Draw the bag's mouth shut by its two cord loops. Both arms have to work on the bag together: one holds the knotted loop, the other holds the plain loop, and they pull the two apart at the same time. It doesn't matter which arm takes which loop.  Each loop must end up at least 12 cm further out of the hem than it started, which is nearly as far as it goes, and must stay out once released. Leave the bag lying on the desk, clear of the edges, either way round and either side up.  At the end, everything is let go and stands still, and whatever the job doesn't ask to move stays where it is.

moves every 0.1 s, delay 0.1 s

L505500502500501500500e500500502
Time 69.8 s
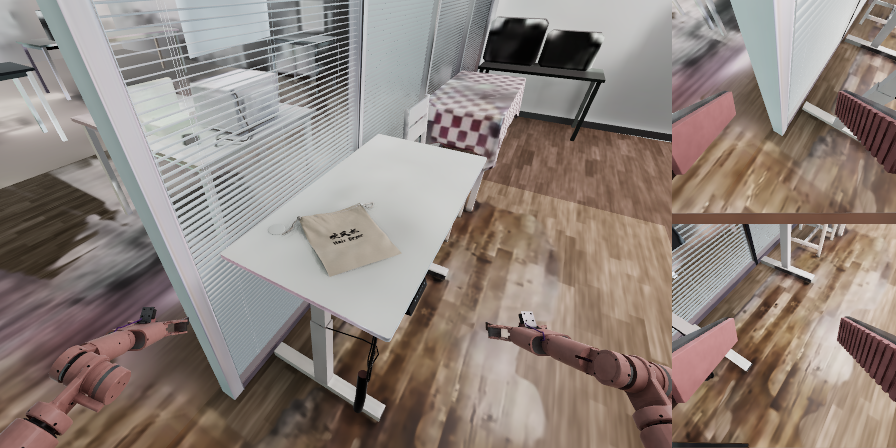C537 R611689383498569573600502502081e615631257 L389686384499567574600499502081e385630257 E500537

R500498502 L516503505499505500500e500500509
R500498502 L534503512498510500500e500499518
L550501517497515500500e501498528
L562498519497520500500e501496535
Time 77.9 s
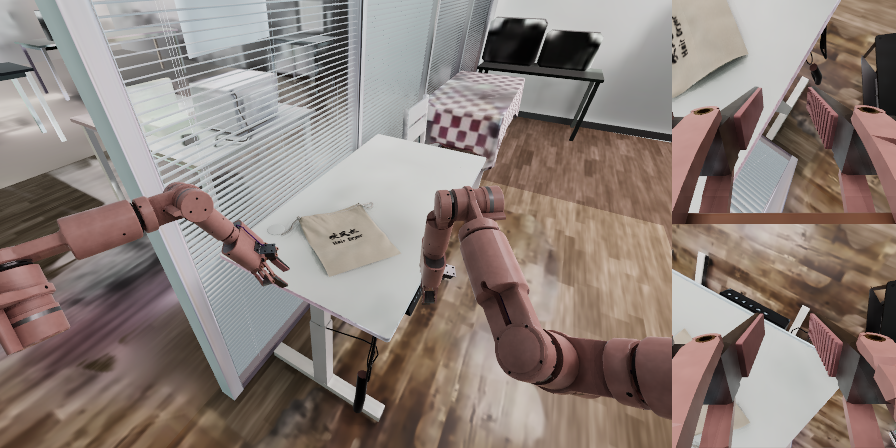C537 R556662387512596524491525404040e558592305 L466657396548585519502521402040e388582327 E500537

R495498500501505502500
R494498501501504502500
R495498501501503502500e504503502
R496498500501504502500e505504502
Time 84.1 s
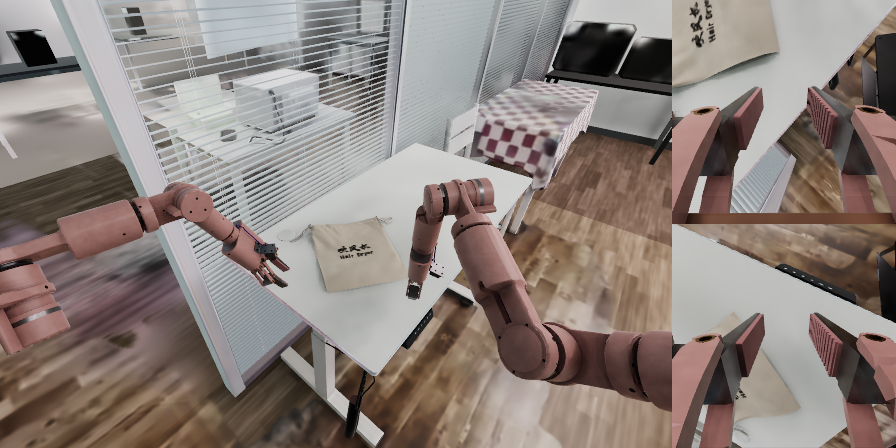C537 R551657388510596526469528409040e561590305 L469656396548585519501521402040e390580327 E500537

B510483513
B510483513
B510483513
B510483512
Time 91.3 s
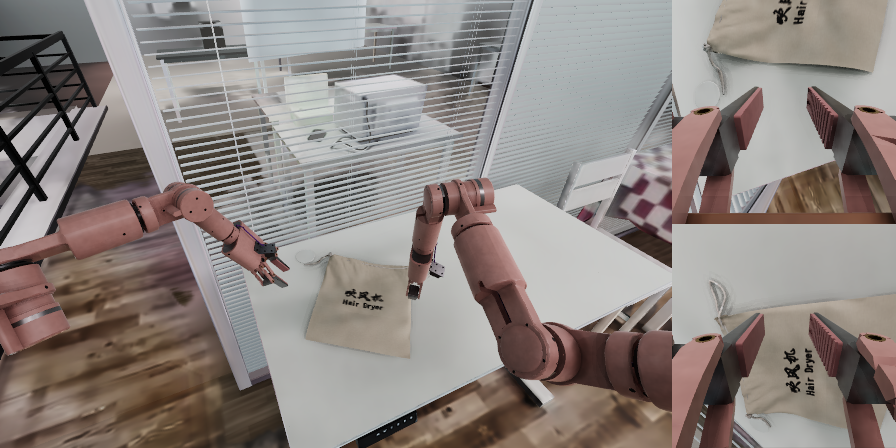C537 R550655385510596526469528409040e561587303 L468654393548585519501521402040e390578324 E500537

B509483512
B509482512
B509482512
B509482513
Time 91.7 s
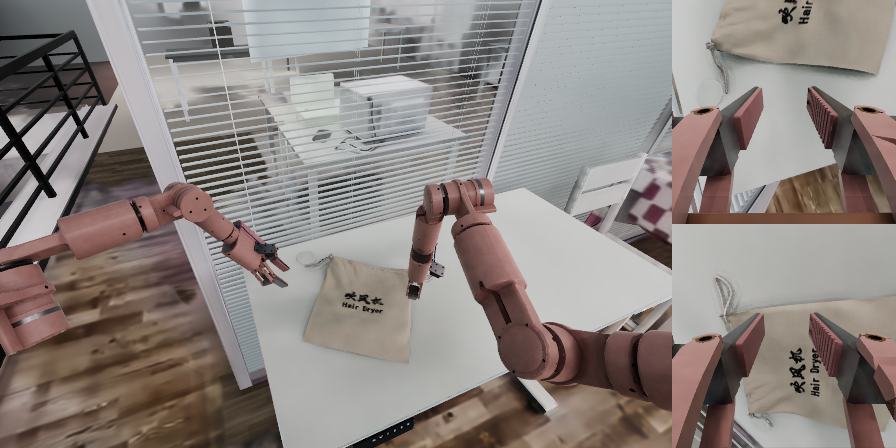C538 R554659388510596526469528409040e565591306 L472657397548585519501521402040e394582328 E500537

B510483513
B510483513
B510483513
B509482513
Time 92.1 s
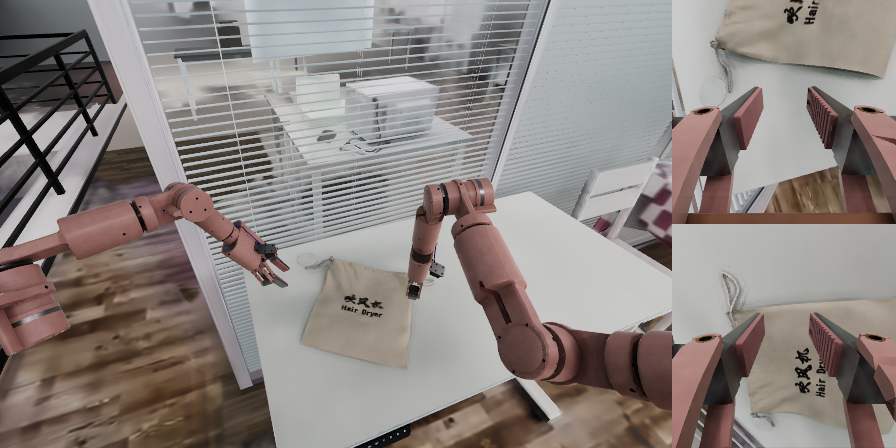C537 R549654387510596526469528409040e560587305 L467653396548585519501521402040e389577327 E500537

B509482512
B509482512
B509483512
B509483512
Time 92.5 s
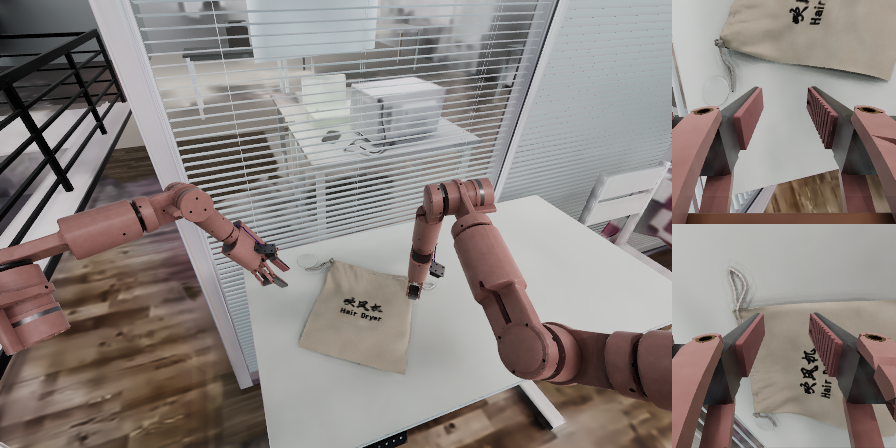C537 R549654387510596526469528409040e559587304 L467653395548585519501521402040e388577326 E500537

B509483513
B509483513
B509482513
B509482513
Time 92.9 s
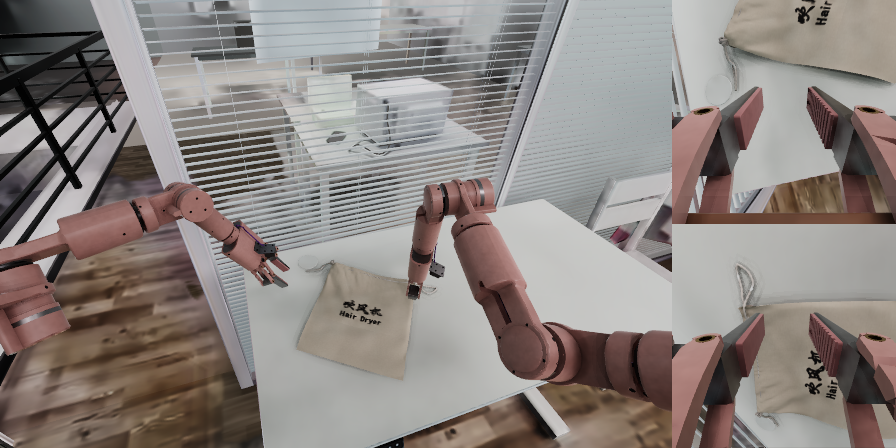C537 R549656386510596526468528410040e559589303 L467655395549585519500521402040e388579327 E500537

B509482512
B510483512
B510483512
B509483513
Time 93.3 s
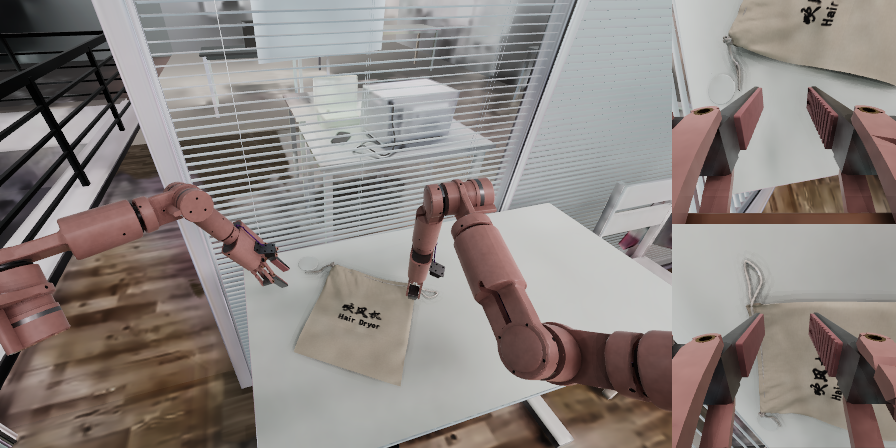C538 R551655383510596526468528409040e561588300 L469654392549585519501521402040e390578323 E500537

B509483513
B509482513
B509482512
B509482512
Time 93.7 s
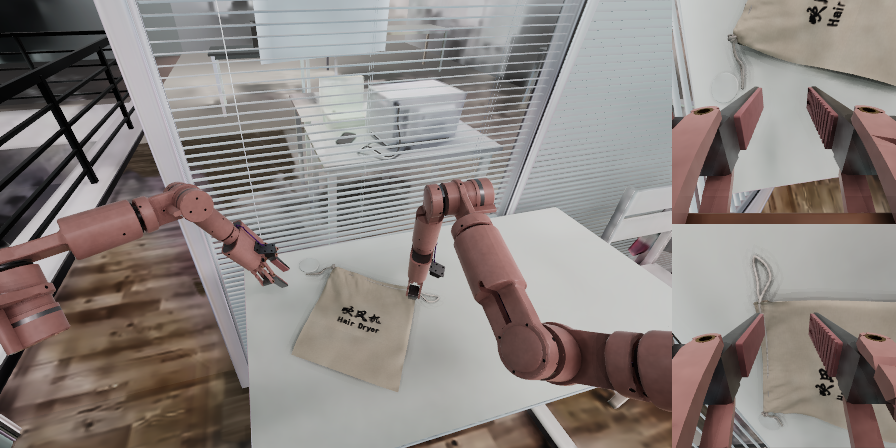C538 R551659389509596526470528409040e562591307 L468658397548585520502521402040e391582327 E500537

B509483513
B509483513
B507487509
B504491505
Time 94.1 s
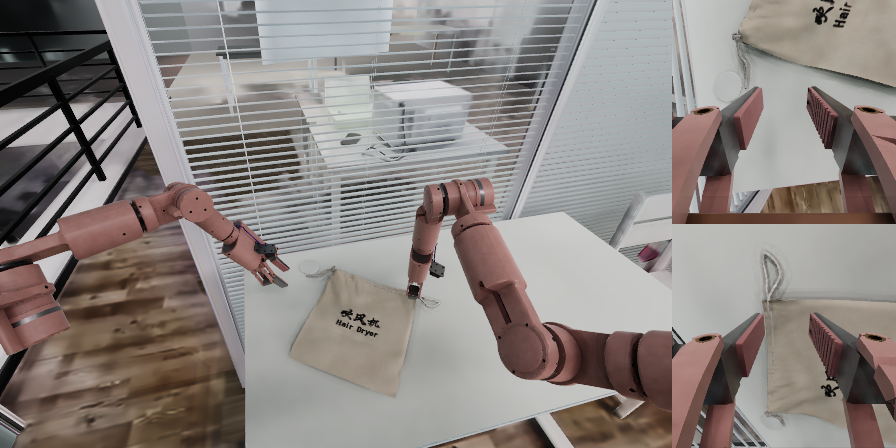C538 R552653391510596526469528409040e563585308 L470651399549585519501521402040e392576331 E500537

B502495503
hold
hold
hold
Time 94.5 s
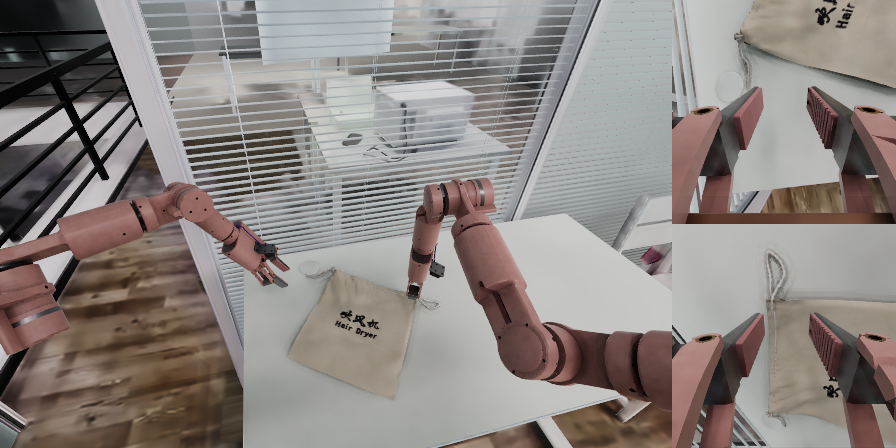C537 R551654387510596526469528409040e562587305 L468653395548585519502521402040e391577326 E500537

hold
R503505501
R507509503501499501500
R508509504
R507509504
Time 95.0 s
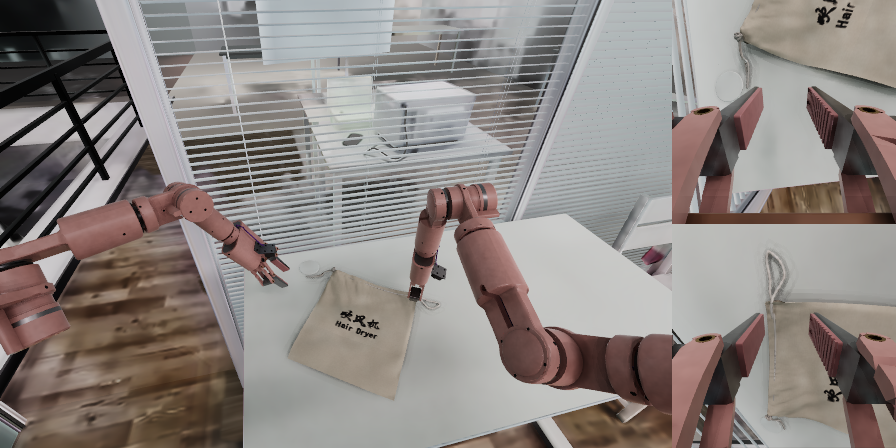C537 R553657388509596527469528409040e563588304 L468653395548585519502521402040e391577326 E500537

R506508503
R506507502500499500500
R504505502
R504504502
